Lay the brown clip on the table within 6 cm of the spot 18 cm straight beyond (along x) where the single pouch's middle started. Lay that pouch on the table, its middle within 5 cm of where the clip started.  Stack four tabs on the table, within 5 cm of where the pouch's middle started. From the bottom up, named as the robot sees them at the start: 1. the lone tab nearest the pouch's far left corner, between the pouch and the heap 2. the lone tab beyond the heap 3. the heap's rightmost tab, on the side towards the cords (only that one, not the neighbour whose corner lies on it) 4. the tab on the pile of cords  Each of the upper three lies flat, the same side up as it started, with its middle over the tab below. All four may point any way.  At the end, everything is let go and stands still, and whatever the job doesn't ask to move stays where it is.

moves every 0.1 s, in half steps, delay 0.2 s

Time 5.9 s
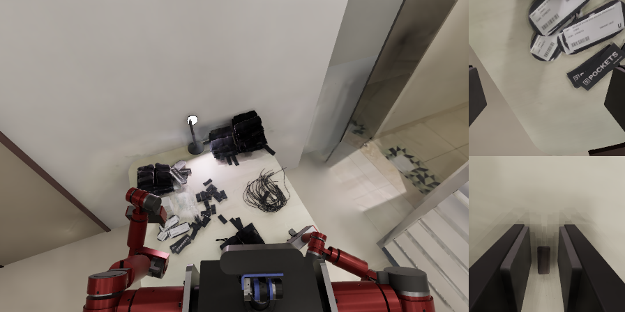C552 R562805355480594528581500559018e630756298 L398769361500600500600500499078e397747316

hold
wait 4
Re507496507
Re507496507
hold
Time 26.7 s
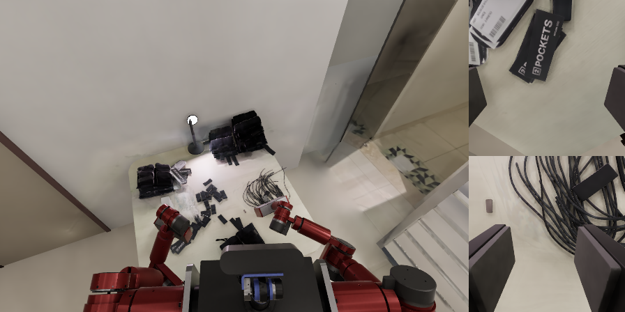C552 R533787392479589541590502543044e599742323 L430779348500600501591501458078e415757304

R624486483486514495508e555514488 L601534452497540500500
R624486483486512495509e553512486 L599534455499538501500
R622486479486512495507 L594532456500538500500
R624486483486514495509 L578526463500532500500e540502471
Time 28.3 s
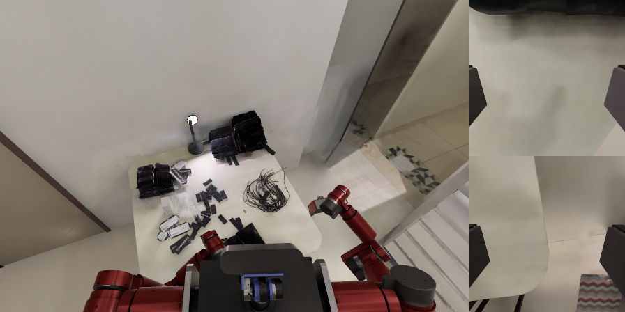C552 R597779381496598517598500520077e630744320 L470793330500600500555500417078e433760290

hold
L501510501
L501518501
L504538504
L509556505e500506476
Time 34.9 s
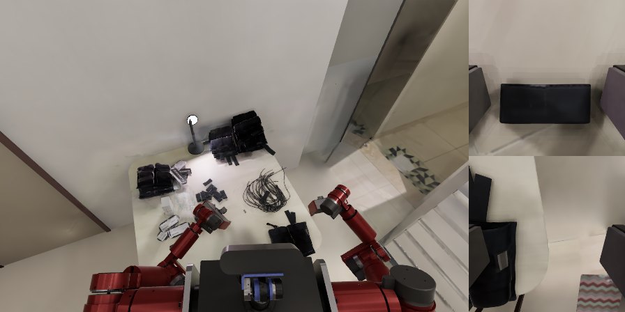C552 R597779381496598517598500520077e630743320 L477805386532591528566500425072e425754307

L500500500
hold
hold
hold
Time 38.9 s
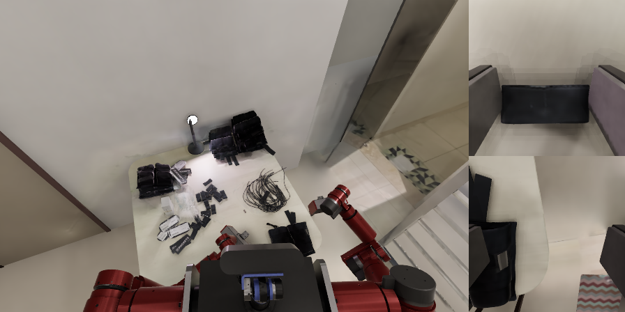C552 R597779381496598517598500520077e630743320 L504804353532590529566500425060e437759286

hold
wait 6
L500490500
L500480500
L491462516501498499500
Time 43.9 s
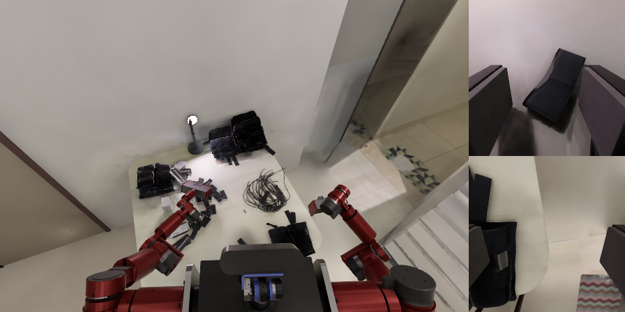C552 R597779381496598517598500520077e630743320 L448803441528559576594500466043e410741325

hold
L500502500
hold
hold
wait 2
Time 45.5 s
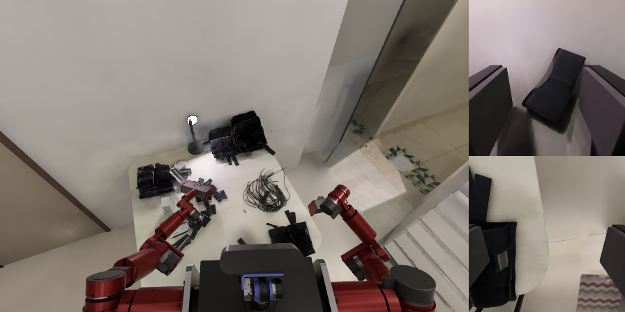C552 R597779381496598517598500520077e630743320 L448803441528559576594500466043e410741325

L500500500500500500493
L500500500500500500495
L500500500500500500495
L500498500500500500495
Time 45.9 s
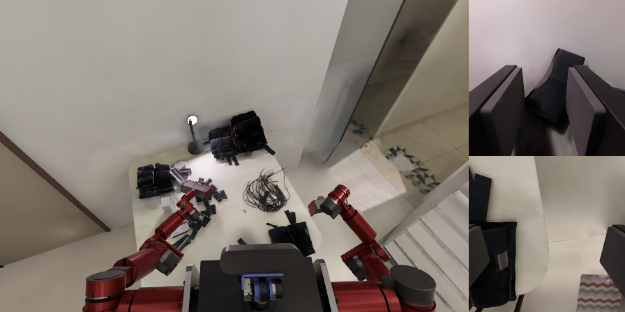C552 R597779381496598517598500520077e630743320 L448803441528559576594500466026e410741325

L497496497500496500505
L494496497500492500500
L491498495500480500500
L487498491500472500500
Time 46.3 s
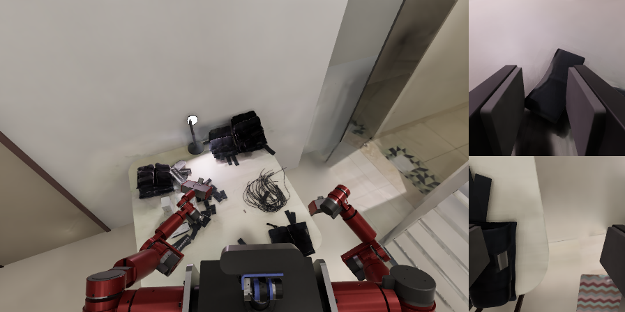C552 R597779381496598517598500520077e630743320 L447803441525559577595500469026e413743323

L491502486500472497500
L488502489500470497500
L488502489500470497500
L491500489500472500500
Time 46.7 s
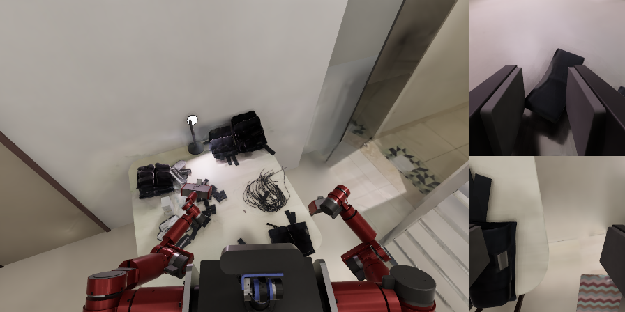C552 R597779381496598517598500520077e630743320 L443803440509558581599501488026e420745319

L492500490500480500500
L496498496501488499500
L496500499500492500514
L500500500500498500513
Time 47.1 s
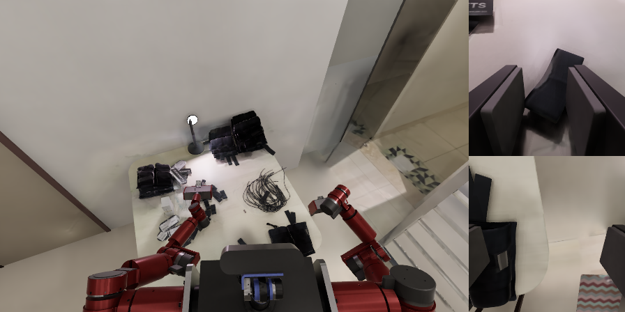C552 R597779381496598517598500520077e630743320 L441803438495558581600500507026e426745317

hold
hold
hold
hold
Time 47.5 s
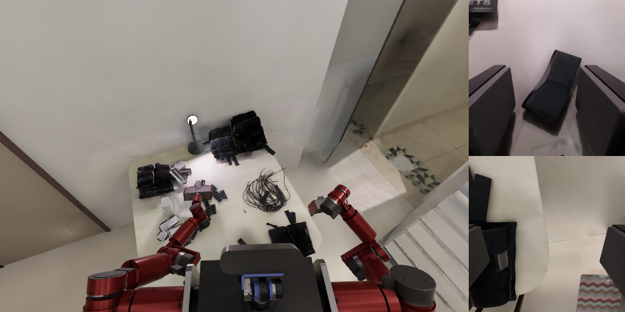C552 R597779381496598517598500520077e630743320 L441803437493558581600500509039e426745317

L500494503500502500500
L500488503500506500500
L500488508500518500500
L501492514499530499500
L498492517500532500500
L497490519501532501500
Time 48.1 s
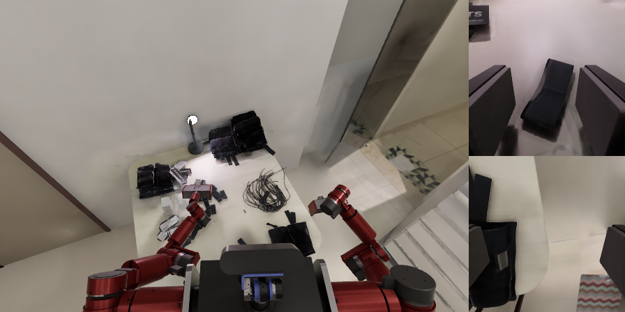C552 R597779381496598517598500520077e630743320 L441801439505559580600500494039e424745317

L493494513501522501500
L491494510501512501500
L496498504500506500500
hold
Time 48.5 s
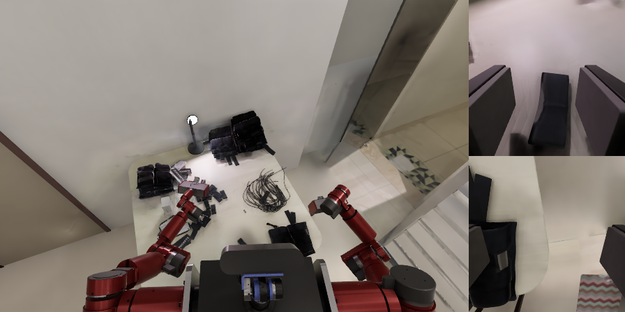C552 R597779381496598517598500520077e630743320 L441800442518558579597500477039e416745320

hold
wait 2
L506502500500506500500
L511506497500510500500
L506512497500506500500
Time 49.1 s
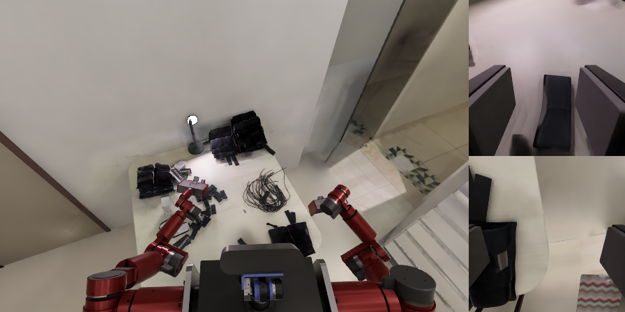C552 R597779381496598517598500520077e630743320 L442800442521558578597500474039e413744321

L506520497500504500500
L504516498
L500508500
hold
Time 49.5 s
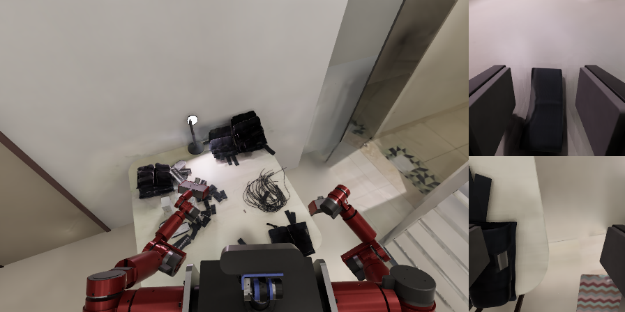C552 R597779381496598517598500520077e630743320 L443803441524558578595500470039e412744322

hold
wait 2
L500502500
hold
hold
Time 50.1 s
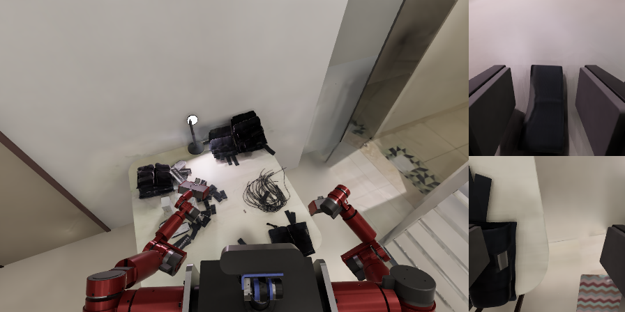C552 R597779381496598517598500520077e630743320 L443803441524558578595500470039e412744322

hold
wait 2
L500500500500500500478
L500500500500500500478
L500500500500500500493
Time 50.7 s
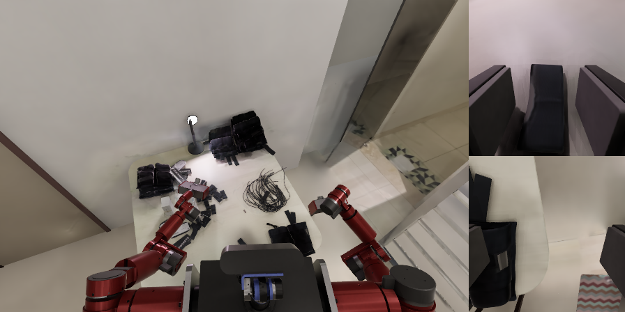C552 R597779381496598517598500520077e630743320 L443804441524558578596500470032e413743322

hold
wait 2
L500494500500500500506
L500488500
L500476500
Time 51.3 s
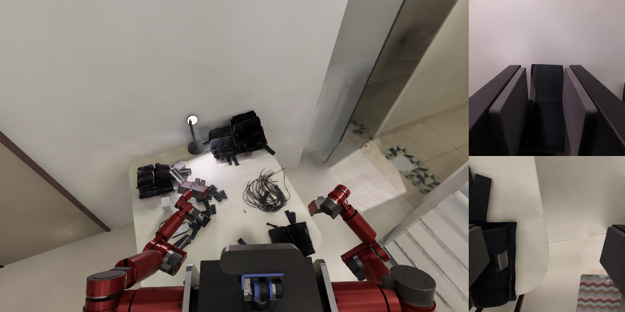C552 R597779381496598517598500520077e630743320 L443803441524558578596499471022e412744322

L500466500
L500472500
L499482499
L499492499
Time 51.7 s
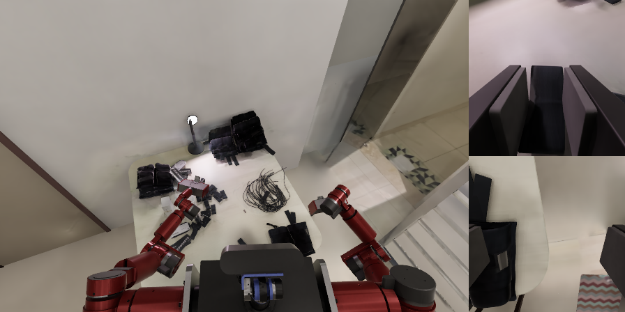C552 R597779381496598517598500520077e630743320 L443797442524558578596499471022e410745321

hold
hold
hold
L507500490500502500500
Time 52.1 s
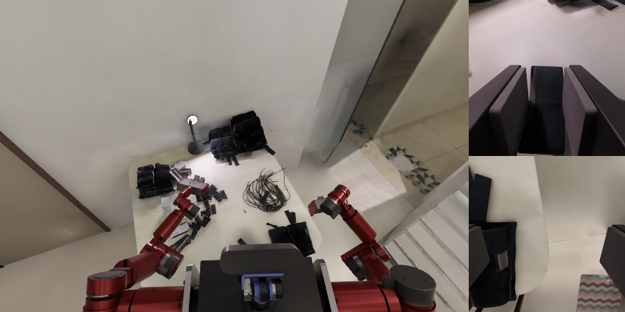C552 R597779381496598517598500520077e630743320 L443796441524558578596500470022e409745321

L513500482500504500500
L525502461499510501500
L537500442499514501500
L552502420500518500500
L564502404500522500500
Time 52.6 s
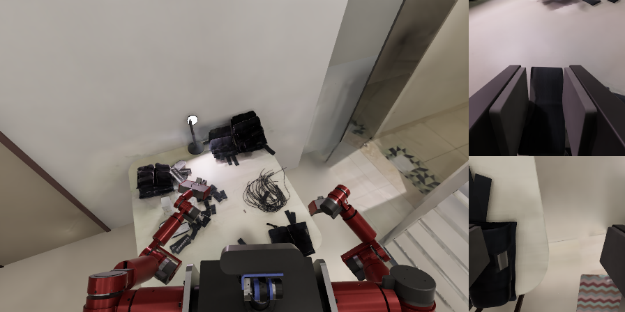C552 R597779381496598517598500520077e630743320 L448795435528559576594500465022e407749316

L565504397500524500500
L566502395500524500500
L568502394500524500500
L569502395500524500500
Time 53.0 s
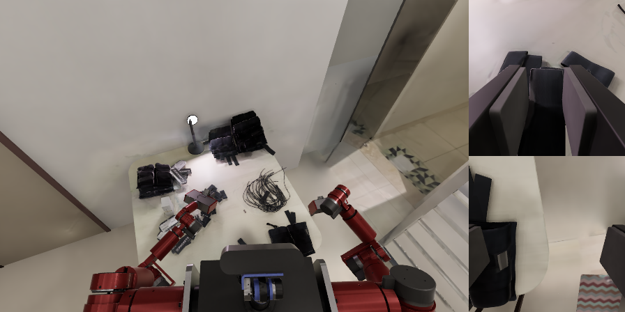C552 R597779381496598517598500520077e630743320 L461795415541558570587500450021e402757305

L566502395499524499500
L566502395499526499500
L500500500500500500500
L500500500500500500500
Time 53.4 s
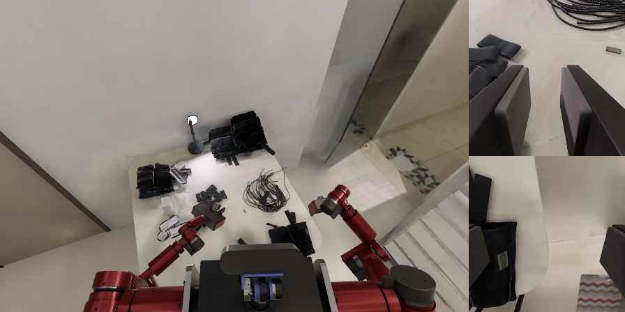C552 R597779381496598517598500520077e630743320 L478795389555558560574500432019e399761295

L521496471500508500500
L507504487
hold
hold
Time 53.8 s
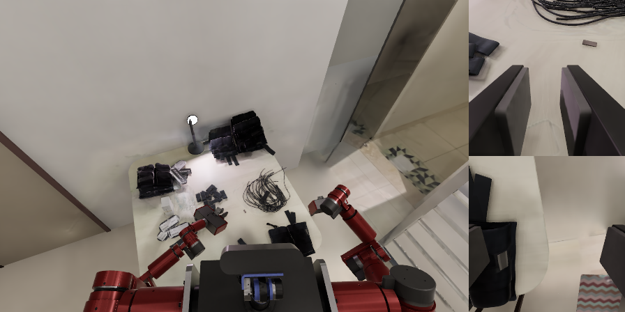C552 R597779381496598517598500520077e630743320 L478795389555558560574500432019e398762294

L496498507499504501518
L491496516496508504518
L476494535492518512518
L467490551489528517514
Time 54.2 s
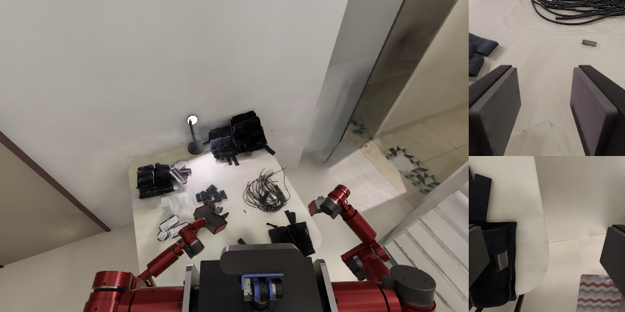C552 R597779381496598517598500520077e630743320 L478795390556560557572499430037e395757300

L455488567488532522500
L451490574487532523500
L452490576490530523500e525406597
L461492570491528522500e559418578
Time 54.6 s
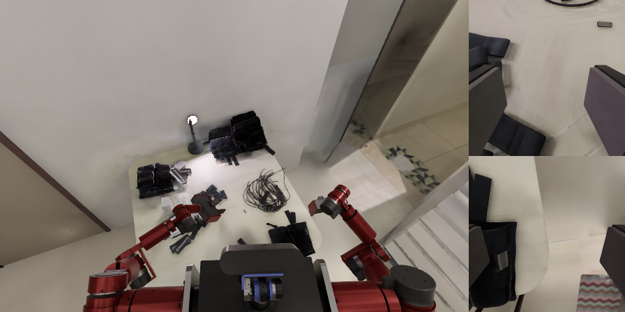C552 R597779381496598517598500520077e630743320 L470795401557574534552499415051e390742321

L484492547493518513500
L490492532499508507500
L496498513
L502496504
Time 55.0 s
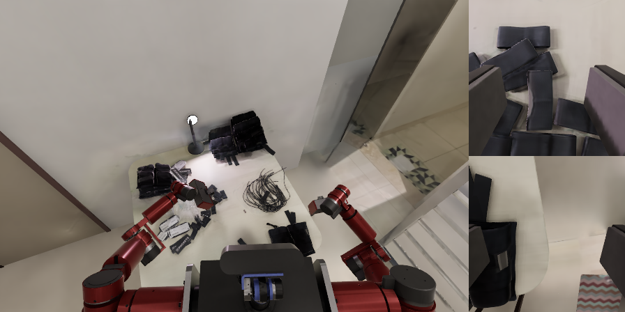C552 R597779381496598517598500520077e630743320 L463795411552583522538501408051e396728335

hold
hold
hold
L504510501500500500480
L507520504500498500480
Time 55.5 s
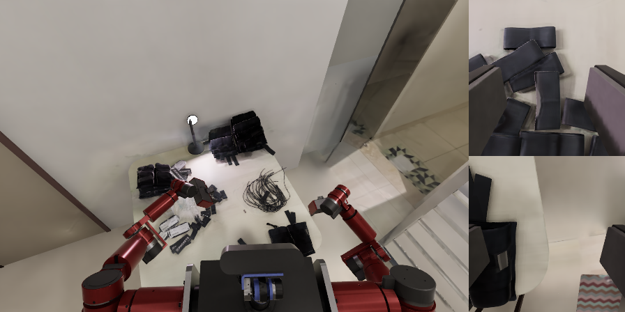C552 R597779381496598517598500520077e630743320 L464795412552583522538501408051e398726336

L510528504500498500494
L510536501
L507530498
L504520498
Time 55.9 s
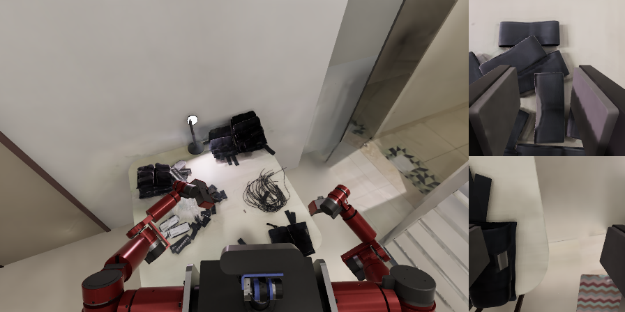C552 R597779381496598517598500520077e630743320 L465801413552583523539501408033e401727336

L500512500
L500508500
L500504500
hold
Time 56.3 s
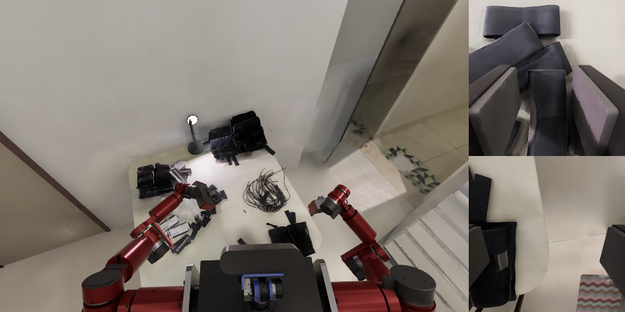C552 R597779381496598517598500520077e630743320 L465804412552583523539501408033e404727336

hold
hold
L501500501500500500484
L501500501500500500485
L500500500500500500495
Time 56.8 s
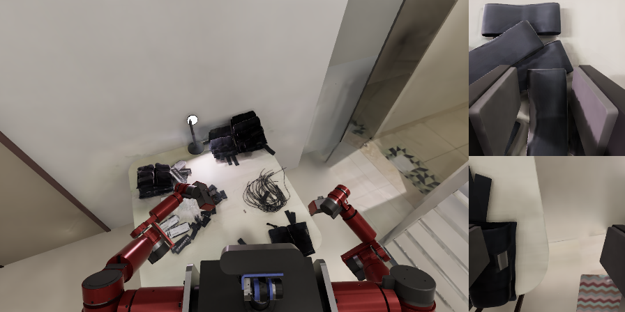C552 R597779381496598517598500520077e630743320 L465804412552583523539501408027e404727336

hold
hold
L500492500500500500506
L500484500
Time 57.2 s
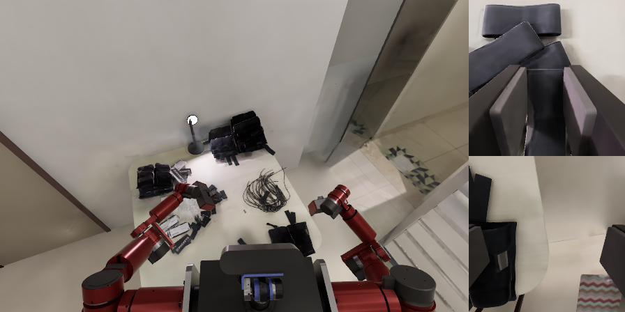C552 R597779381496598517598500520077e630743320 L465804413552583523539501408021e404727336

L500482500
L500480500
L499488501
L499498501
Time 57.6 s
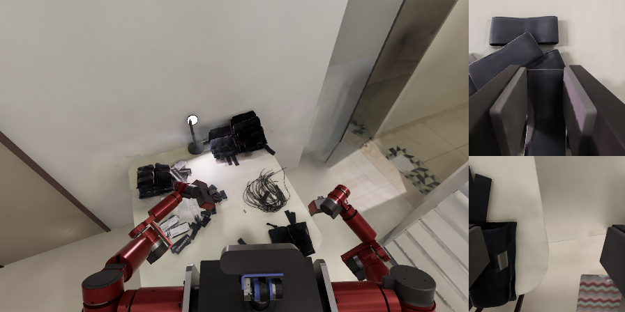C552 R597779381496598517598500520077e630743320 L466800412552583523539501408021e403727336

hold
hold
L505500491
L511500483
L522502461499500501500
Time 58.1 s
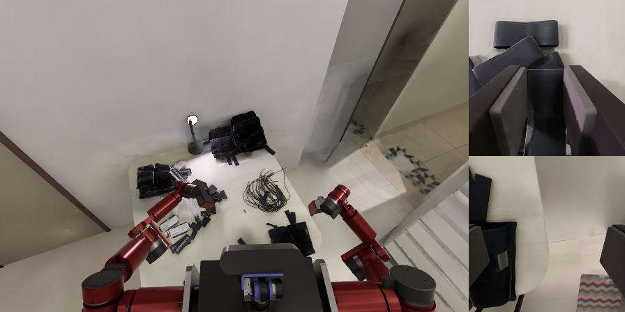C552 R597779381496598517598500520077e630743320 L466800412552583523539501408021e401727336

L534502445
L544504429497502503500
L552502417e507556457
L554500414499504504500e520566451
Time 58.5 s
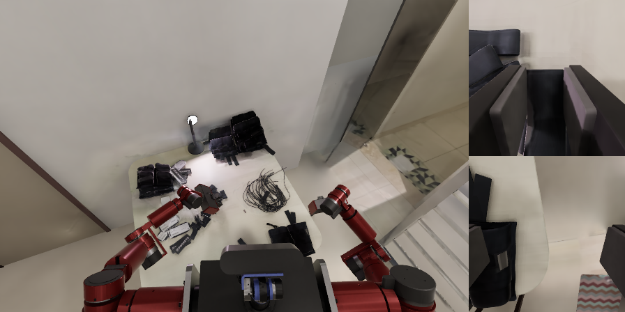C552 R597779381496598517598500520077e630743320 L473799401550584522540500408022e399734331

L563502411
L561500412
L557500411497502503500
L558500412e558552442
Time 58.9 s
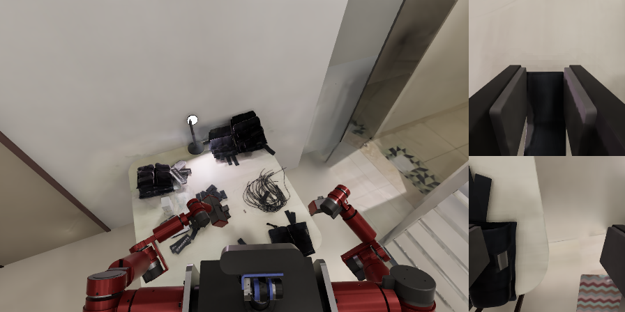C552 R597779381496598517598500520077e630743320 L484799385549585521539501408022e402744323

L561498415499502501500e569556430
L565500411496502499500
L560498414497502500500
L547508431e553530440
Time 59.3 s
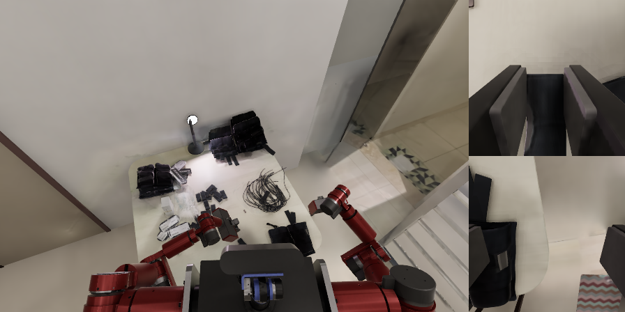C552 R597779381496598517598500520077e630743320 L497799364546586519537500407022e413754310

L536516449e552528434
L523518466
L508518485
L501510496500502503514e519506479
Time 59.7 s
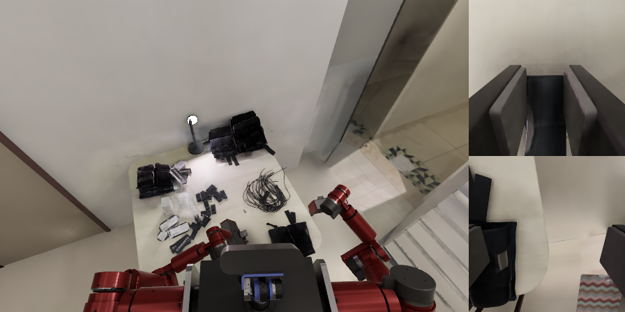C552 R597779381496598517598500520077e630743320 L505802353547587519537500407022e421758301

L501504499500502503513e519504482
L506498497
hold
hold
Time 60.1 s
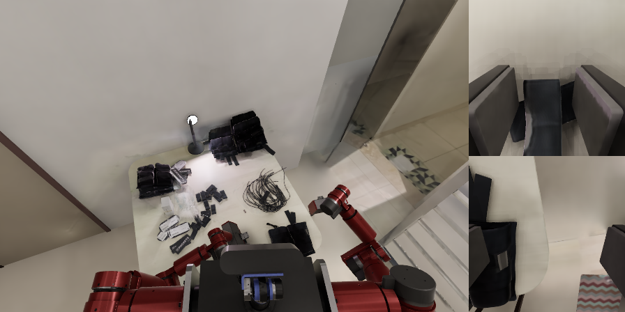C552 R597779381496598517598500520077e630743320 L505803353546587518536501407035e423759298

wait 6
L500492500
L500482500
L495462517501498496500e524498489
L490448532503496494500e528496490
L479466562504490490509
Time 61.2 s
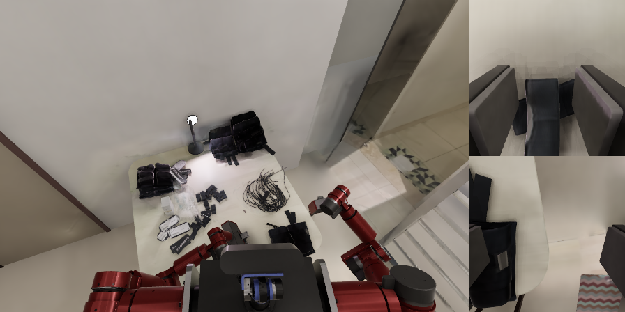C552 R597779381496598517598500520077e630743320 L504800354546587519536501407035e423759299

L464484592508486485509
L454494604509484487510
L452496608509484487508
L452496608509482487510
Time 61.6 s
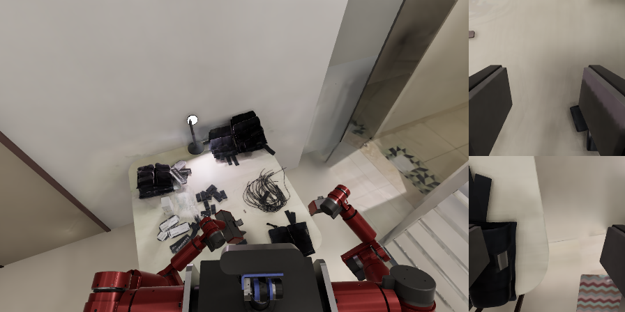C552 R597779381496598517598500520077e630743320 L499794369552582526544501410047e423758300

L451496610509482487508
L452496608509484487510
L451496607509484487509
L452498605508484485510
